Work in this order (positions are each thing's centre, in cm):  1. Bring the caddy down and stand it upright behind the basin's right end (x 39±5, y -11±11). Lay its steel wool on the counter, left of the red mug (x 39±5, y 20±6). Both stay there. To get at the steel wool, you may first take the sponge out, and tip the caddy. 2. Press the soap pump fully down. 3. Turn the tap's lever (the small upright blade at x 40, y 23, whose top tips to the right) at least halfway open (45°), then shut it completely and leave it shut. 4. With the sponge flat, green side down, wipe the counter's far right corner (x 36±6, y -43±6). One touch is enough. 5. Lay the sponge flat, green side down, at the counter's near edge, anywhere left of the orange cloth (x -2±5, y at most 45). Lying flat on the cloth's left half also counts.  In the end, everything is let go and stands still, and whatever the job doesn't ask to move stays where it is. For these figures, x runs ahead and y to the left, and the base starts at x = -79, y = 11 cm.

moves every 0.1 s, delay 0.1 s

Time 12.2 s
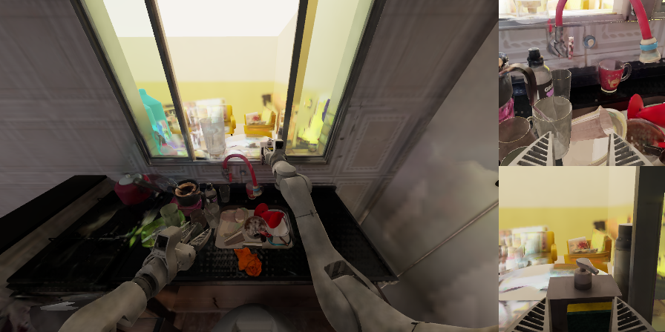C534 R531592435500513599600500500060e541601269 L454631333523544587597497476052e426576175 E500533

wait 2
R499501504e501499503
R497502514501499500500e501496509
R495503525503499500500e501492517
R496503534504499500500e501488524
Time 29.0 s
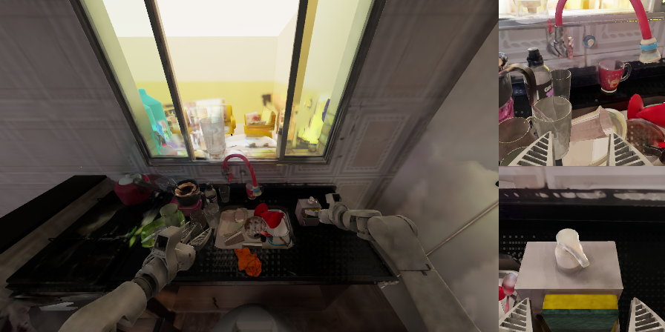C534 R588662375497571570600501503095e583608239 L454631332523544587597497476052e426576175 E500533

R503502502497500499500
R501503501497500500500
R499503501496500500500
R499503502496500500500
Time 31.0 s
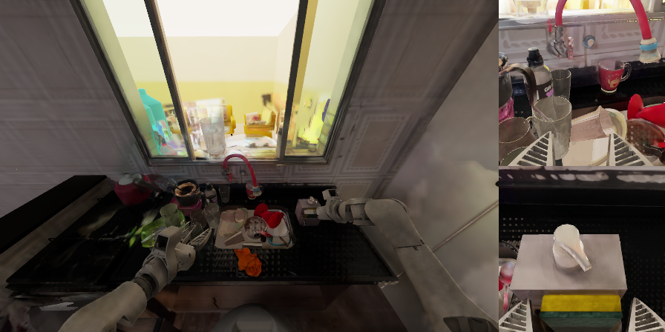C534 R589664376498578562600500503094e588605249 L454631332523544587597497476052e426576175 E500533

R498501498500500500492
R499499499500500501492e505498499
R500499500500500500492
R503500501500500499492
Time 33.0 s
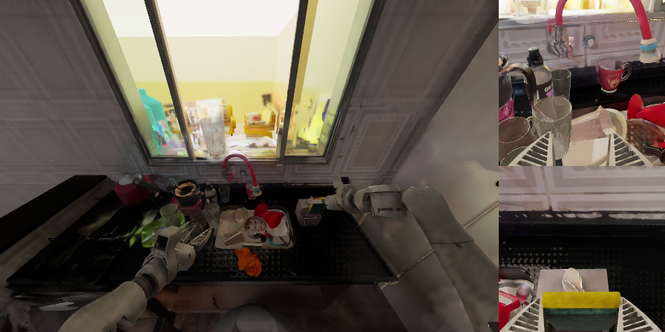C534 R594635374498569572600501502071e601598241 L454631332523544587597497476052e426576175 E500533

R537477482515499500500
R537479481515499500500e511479429
R519493486507499500500e505487458
R503506491
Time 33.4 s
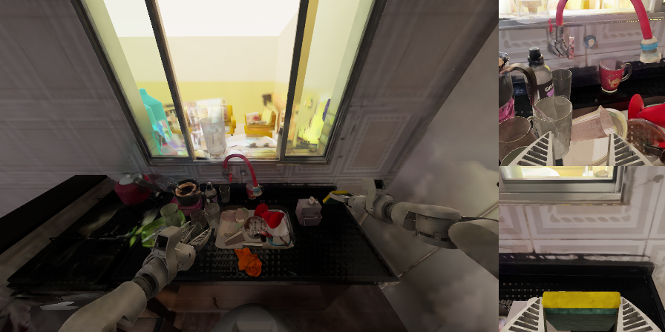C534 R608626369498554584600500502071e608592220 L455631332524544587597497475052e426576175 E500533

R499502498
hold
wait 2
R503499502501501500500e498501499
R512499508503503501500e496503500
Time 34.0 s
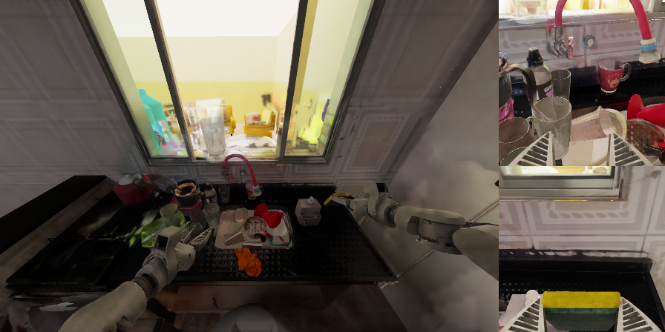C534 R608626369497554584600501503071e608592218 L454631332523544587597497476052e426576175 E500533

R525501515505506503500e494506503
R536502520507508504500e491509506
R546503524509510504500e488512509
R552506524510511504500e486513511
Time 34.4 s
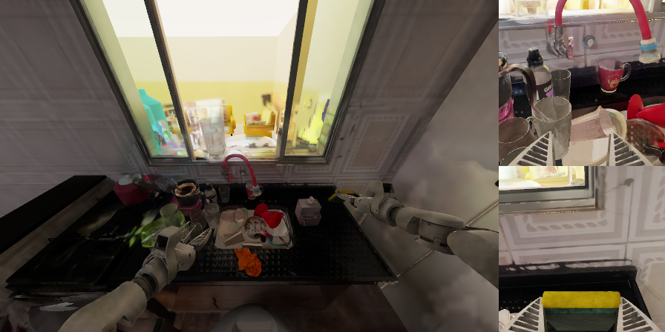C534 R622627376504546589600505492071e604595220 L454631332523544587597497476052e426576175 E500533

R556510522511512504500e484514514
R556515519511512503500e482515516
R552521516510511501500e480515518
R544525512510509499500e479515520
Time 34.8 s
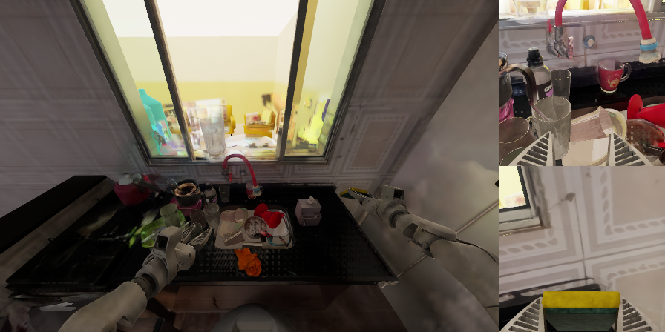C534 R645634384518533593597510478071e598600225 L454631332523544587597497476052e426576175 E500533

R532529509509507498500e478514521
R518533507508504497500e477513522
R503534507507501496500e477511523
R490534507505499496500e478509523
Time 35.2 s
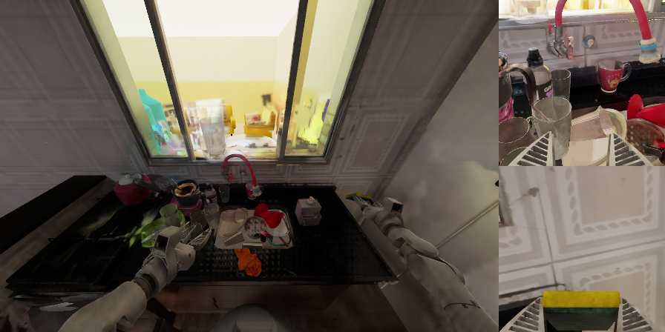C534 R653648386525522594596508473070e589605233 L454631332523544587597497476052e426576175 E500533

R478531508504497496500e479508522
R468528508504496496500e480506521
R462525508503495496500e482505519
R460520508503494497500e484503518
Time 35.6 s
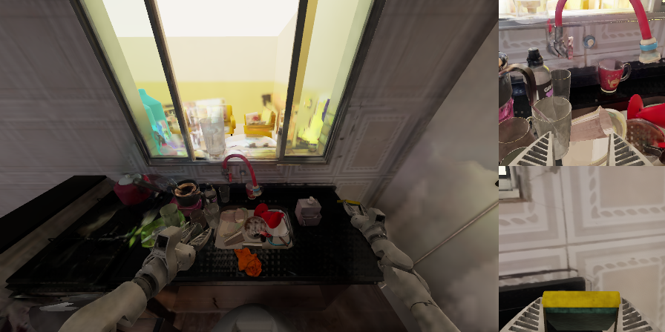C534 R642660388520516597598502479070e582608241 L454631332523544587597497476052e426576175 E500533

R463515507502494497500e487502515
R471510505502495498500e491501511
R481505504501496499500e495500508
R492501503e497500504
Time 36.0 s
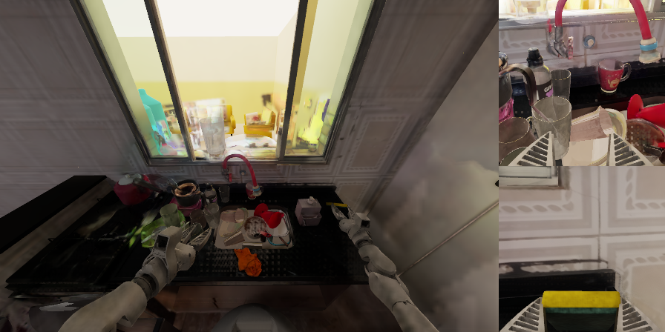C534 R630666390514514598599500486070e578609245 L454631332523544587597497476052e426576175 E500533

R498499502
R498500501
hold
hold
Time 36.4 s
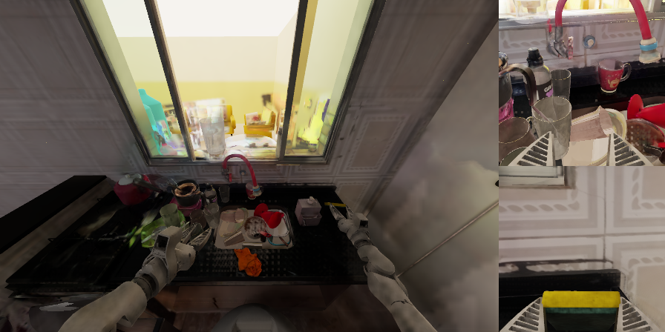C534 R630665390513514598599500487070e577609246 L454631332523544587597497476052e426576175 E500533

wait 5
R500505497
R500510493
R499511491
R498510491
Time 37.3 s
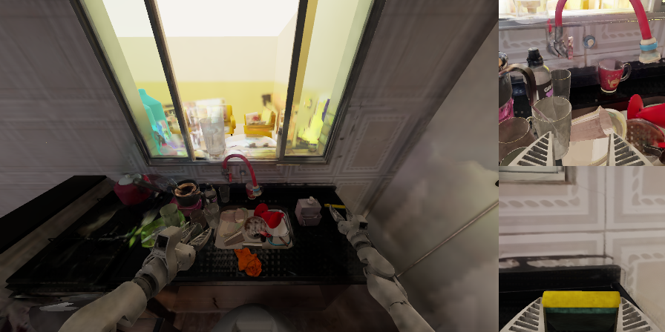C534 R629669388513514598599500487070e577609247 L454631332523544587597497476052e426576175 E500533

R499508492500501500500
R499507492
R499508490
R499510488
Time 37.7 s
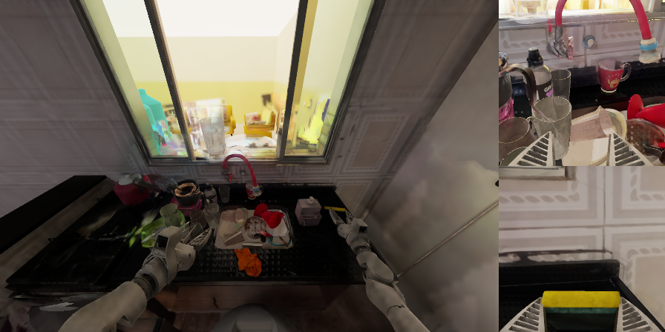C534 R629671385514513598599500486070e576609247 L454631332523544587597497476052e426576175 E500533

R498509488498500501500
R498508489
R500510489
R501509491
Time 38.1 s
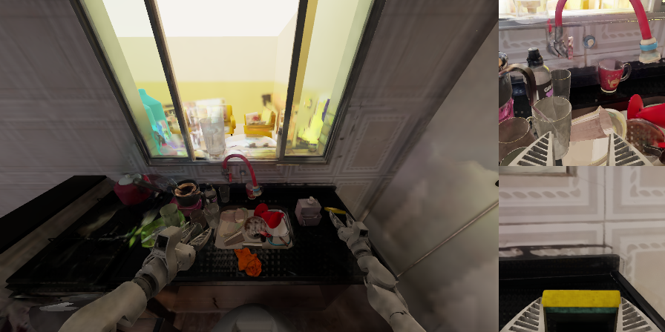C534 R628674382514515598599500486070e575609245 L454631332523544587597497476052e426576175 E500533

R501507492
R500506493
R500505494499500500500
R500504495
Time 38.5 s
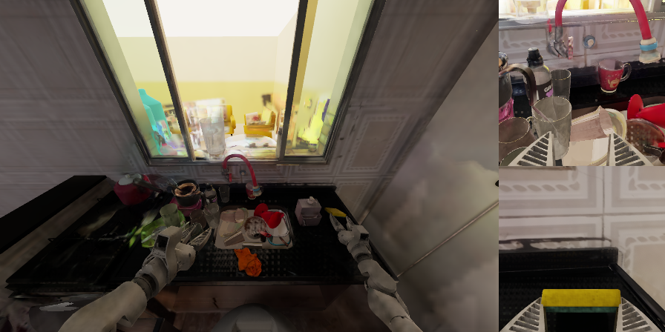C534 R628675380514515598599500486070e575609244 L454631332523544587597497476052e426576175 E500533

R500506494
R501506494
R500504495
R500504496499500500500
